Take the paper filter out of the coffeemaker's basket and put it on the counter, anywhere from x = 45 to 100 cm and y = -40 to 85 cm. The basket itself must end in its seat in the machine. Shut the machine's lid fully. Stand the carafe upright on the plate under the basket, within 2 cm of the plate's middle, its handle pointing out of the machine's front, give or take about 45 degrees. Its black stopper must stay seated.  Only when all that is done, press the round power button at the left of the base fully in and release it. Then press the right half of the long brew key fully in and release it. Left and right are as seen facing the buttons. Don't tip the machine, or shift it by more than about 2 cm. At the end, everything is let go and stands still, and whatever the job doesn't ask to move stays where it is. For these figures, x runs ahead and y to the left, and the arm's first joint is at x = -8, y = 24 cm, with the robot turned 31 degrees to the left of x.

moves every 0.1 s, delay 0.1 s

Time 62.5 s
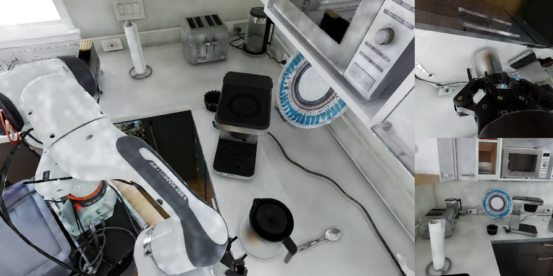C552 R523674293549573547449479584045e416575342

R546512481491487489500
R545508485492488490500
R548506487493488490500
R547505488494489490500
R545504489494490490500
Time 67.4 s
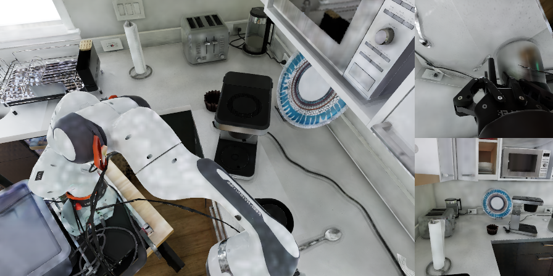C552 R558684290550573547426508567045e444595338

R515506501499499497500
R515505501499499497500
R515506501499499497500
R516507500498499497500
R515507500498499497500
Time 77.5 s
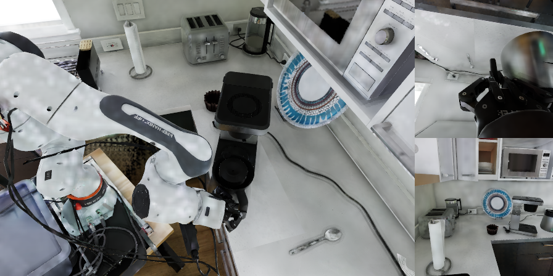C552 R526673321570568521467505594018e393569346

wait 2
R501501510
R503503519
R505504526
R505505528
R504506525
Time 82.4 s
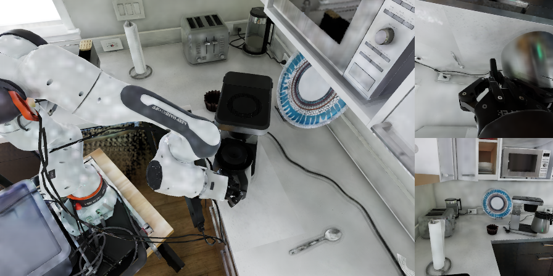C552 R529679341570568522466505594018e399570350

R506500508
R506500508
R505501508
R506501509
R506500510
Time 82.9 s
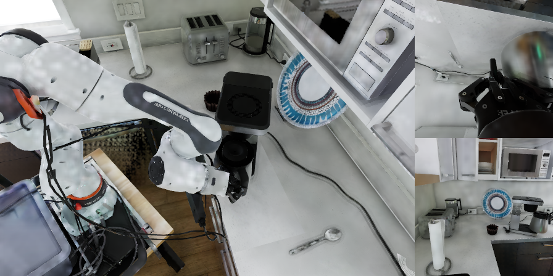C552 R530679344570568522466505594018e400570351

R506500511
R506500511
R505501509
R506501508
R506501508
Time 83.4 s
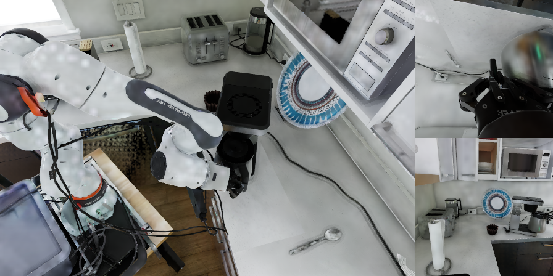C552 R531679348570568522466505594018e400570351

R506500509
R506500510
R506501511
R506501511
R505501508
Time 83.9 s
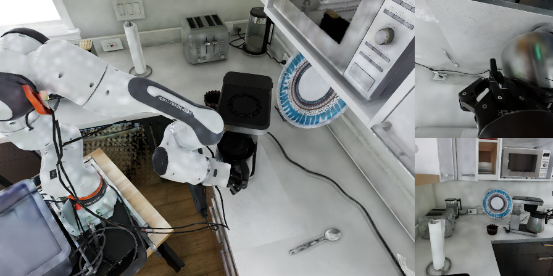C552 R531679351570568522466505594018e401570352

R505501508
R505501508
R506501509
R506501510
R506501511
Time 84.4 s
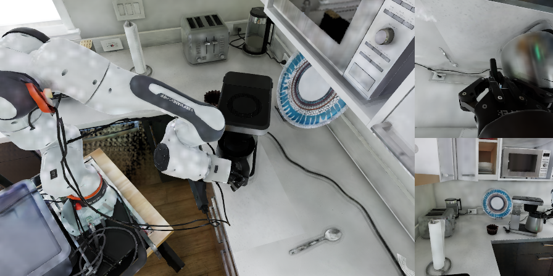C552 R532679354570568522466505594018e402570353

R506501511
R505501509
R505501508
R505501508
R506501509
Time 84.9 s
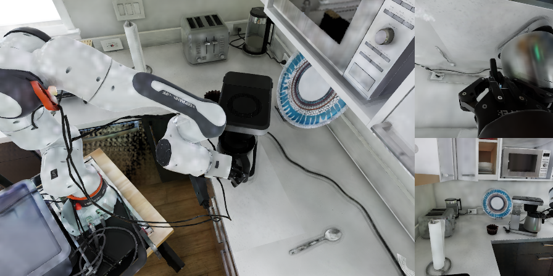C552 R533679357570568522466505594018e402570354

R506501510
R506501511
R506501511
R506501511
R506501510
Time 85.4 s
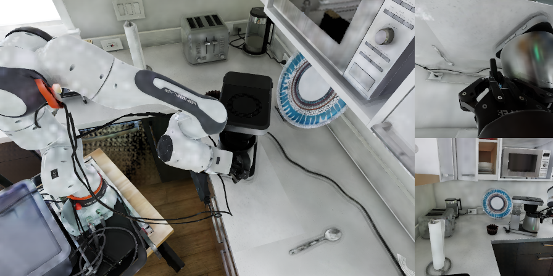C552 R533679361570568522466505594018e403570355

R507501510
R507501510
R506501508
R506502508
R507502508
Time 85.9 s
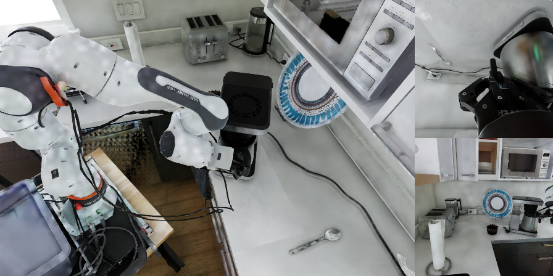C552 R534679364570568522466505594018e404571356

R507501509
R507502509
R506502507
R505502504
R504501502
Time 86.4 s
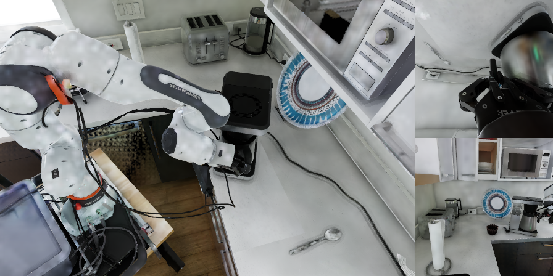C552 R535679367570568522466505594018e406571357

R503501501
R503501501
R503501501
R502501501
R502502500
R501502499
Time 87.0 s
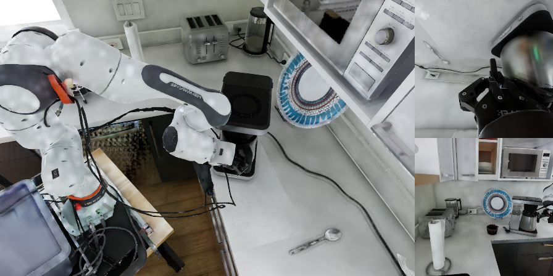C552 R536679368570568522466505594018e406571357

R500502497
R500502497
R499502497
R499502498
R499502499
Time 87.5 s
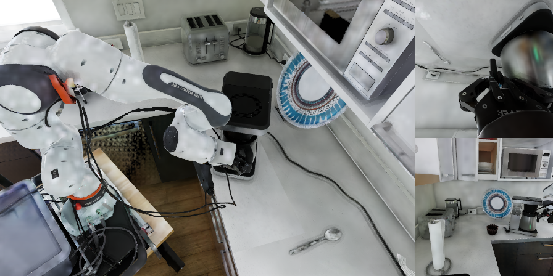C552 R536679367570568521467505594018e407571358

hold
R499502500
R499502501
R499502500500499500514
R499501500500499500508
R500501498500499500516
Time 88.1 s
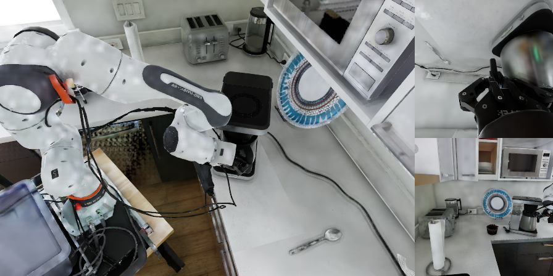C552 R537679367570568521467505594022e407571358

R499503497499499501508
R494502498499499501508
R490501498
R483495498
R477490497
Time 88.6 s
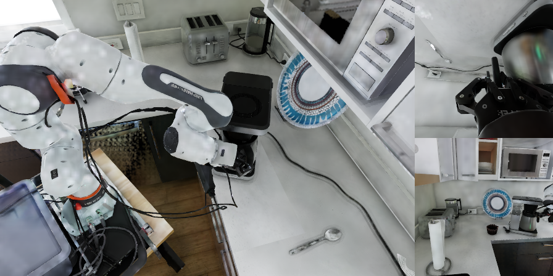C552 R538678366571567521467505594034e407571357

R468484494499498502500
R461481492499499503500
R458480491
R459479491
R466486492
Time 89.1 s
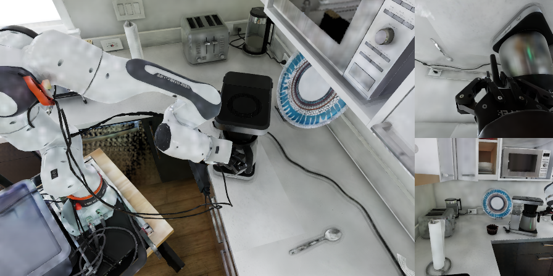C552 R532670364571567522466505594035e397569354

R474494496
R480503499
R485509499
R487511499498500503500
R489511500498500503500
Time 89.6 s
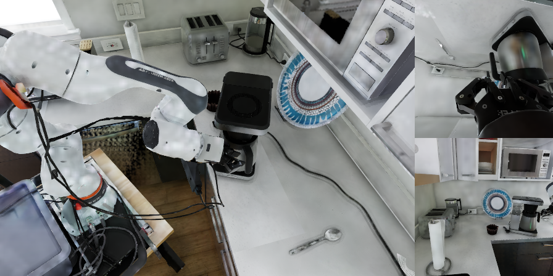C552 R527666362571566523466505594035e389569350

R491508500
R494504501
R496500502
R498498502
R500498502
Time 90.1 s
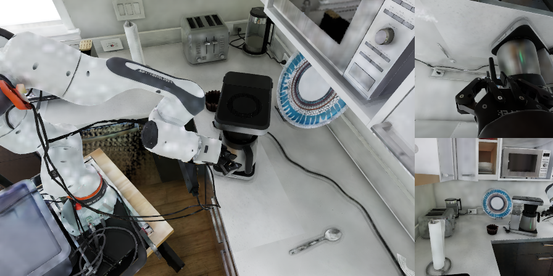C552 R525668362570569521466505594035e388569350

R501498501
hold
hold
hold
hold
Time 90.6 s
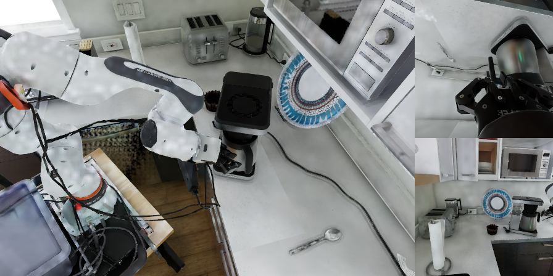C552 R525668362570568521466505594035e388569350

R493509494501492500495
R484516489501485500495
R477522484502478500492
R472523480502475499500
R470521479503473498491
R470520482503473497495
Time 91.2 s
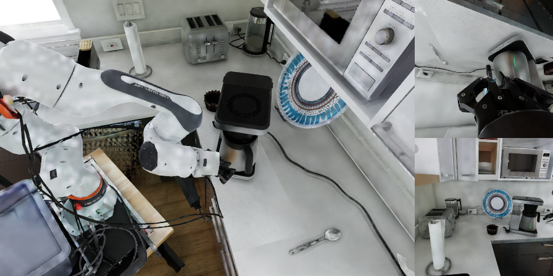C552 R519675358563570535449503586025e386569347

R473520485503473497492
R476521488503473497500
R482525491502473497493
R487530493502473498500
R497535498501473498491
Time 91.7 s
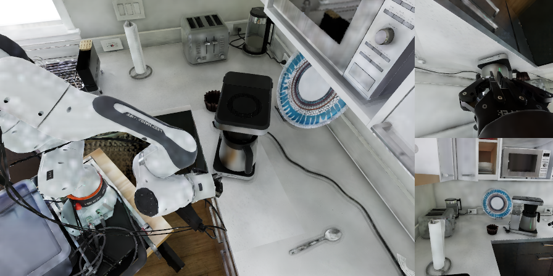C552 R509683354550567555426500567016e386569344

R506538501501473498500
R515542506501474498492
R521545510501475498500
R521538506500480498500
R522535507500483498500
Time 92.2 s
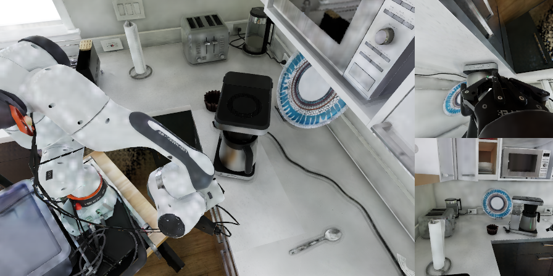C552 R505697359528566570408498538003e406571348

R522529509501485497500
R521524510502487497500
R520519508502489496490
R519515507502492496497
R517511506502495496497
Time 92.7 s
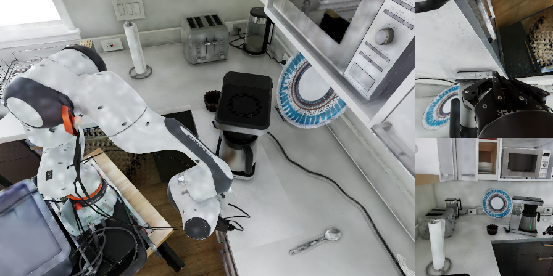C552 R507707364515567573403497523001e422577352

R516508505503497496500
R515505505503498495500
R516504505503499495500
R516504506504500495500
R516504506504500495500
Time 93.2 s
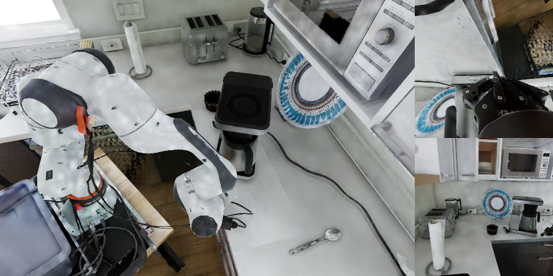C552 R508711366512567573402496519000e426579353

R516503504503500495500
R515502502503500495500
R516500500503500495500
R515499499503501495500
R515499499503501495500
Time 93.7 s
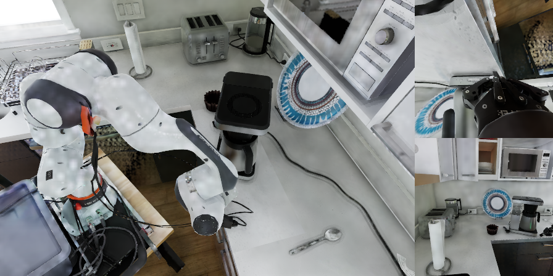C552 R508712368511567573402496518000e427580354

R515499499503501495500
R512500499503500496500
R508500499502500497500
R504500499
hold
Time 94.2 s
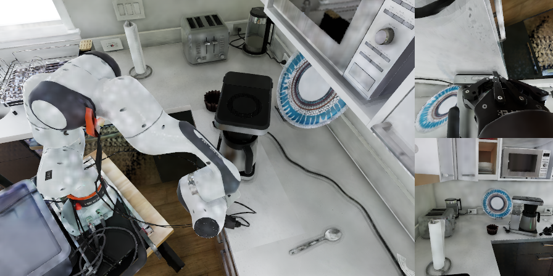C552 R512712368514565575402500519000e429581354

hold
R499498501
R499498501
hold
hold
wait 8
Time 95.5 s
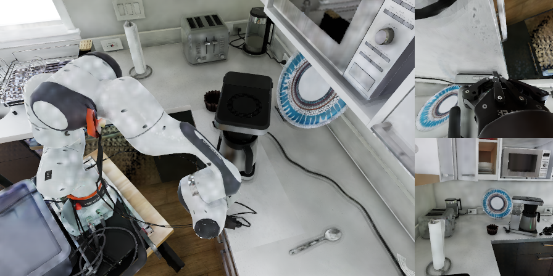C552 R512712368515564575402500519000e430581353

R498500500
R498501500
R498501500
R499500503
R501499506
R501498506
R502499508
R503500509
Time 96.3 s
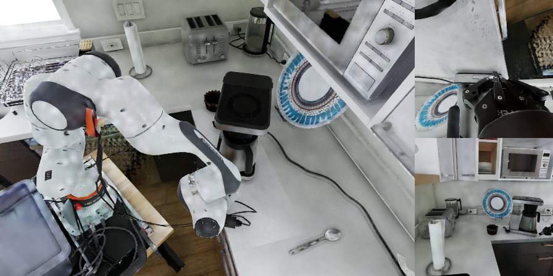C552 R512711369514564575402501518000e429581353

R503501510
R504501511
R504501508
R503502505
R503502503
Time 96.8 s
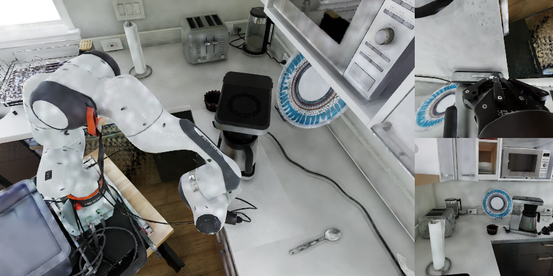C552 R512711371514563576402500518000e429581354

R503502503
R503502503
R503502503
R502502503
R501501503
R501501504
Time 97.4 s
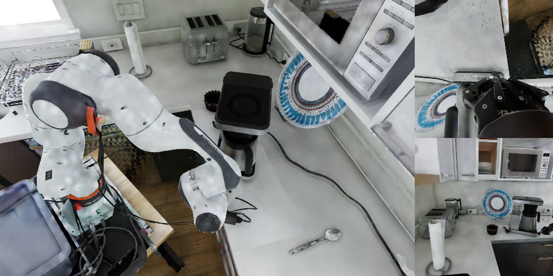C552 R513711371515564575402500519000e429581354

R501501504
R501501504
R501501504
R501501505
R502501507
R502501507
R502501507
R502501507
R502501507
R502501507
R502501507
R502501507
R502501507
R500501499
R498501491
R504501485
R510501479
R519501478
R524501479
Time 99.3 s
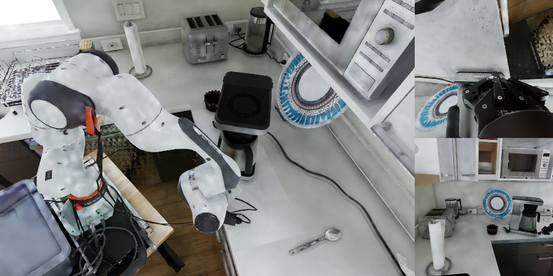C552 R514711370516565574402501521000e429581354

R524503482
R522506485501497502500
R516507487501497502500
R513507489501497502500
R511507490501497502500
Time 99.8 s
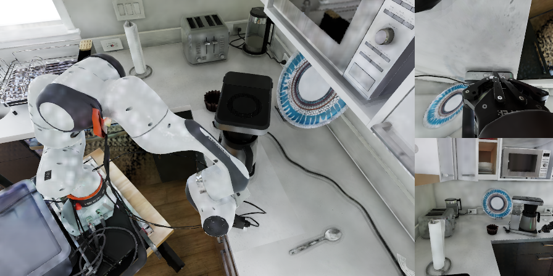C552 R521710367518565574402502522000e432583354

R511506490501497502500
R511505490501497502500
R512505490501497502500
R509505490502497502500
R506506490502497502500
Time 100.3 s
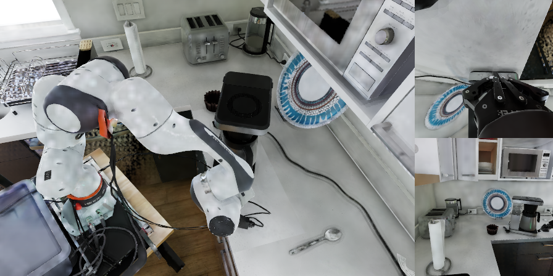C552 R525710367518565574402502522000e434584354

R503506490501497502500
R501506490501497502500
R501505491501497502500
R501505491501497502500
R500505491501497502500
